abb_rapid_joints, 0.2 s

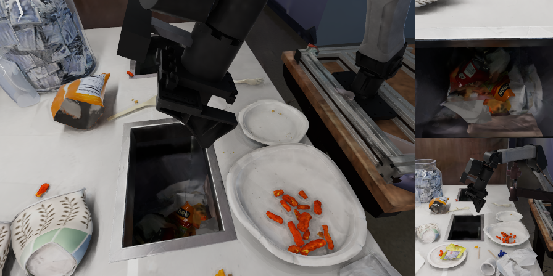R joints 25 127 122 -62 11 21, 446 193 107, 43 0 -90, 3 -100 2, 74. Camera 472 448 355, -8 -67 -74, -99 12 0
MoveAbsJ [25.2,126.6,122.0,-61.9,10.8,21.2], vmax, fine, tool0;
g_MoveTo 73.6;

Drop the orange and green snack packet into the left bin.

MoveAbsJ [25.4,125.1,121.3,-61.7,11.1,21.2], vmax, fine, tool0;
g_MoveTo 73.3;
